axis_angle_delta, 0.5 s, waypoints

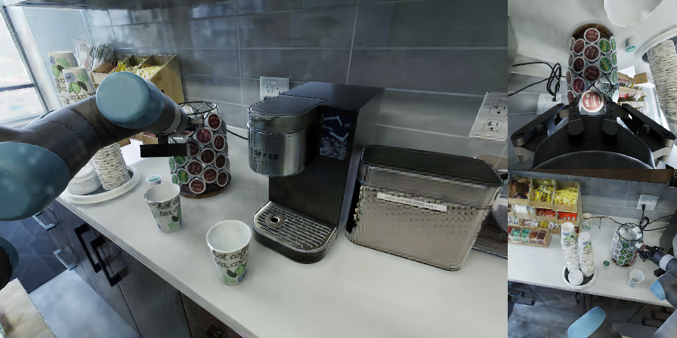R 553 -41 253, 71 54 -45, -60 80 1, 43. Camera 169 -544 457, 71 52 -48, 58 -81 -3

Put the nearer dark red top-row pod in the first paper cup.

position: -1.3 -1.2 3.1; rotation: -0.50 -0.82 -0.27 0.5; gripper: 2.0
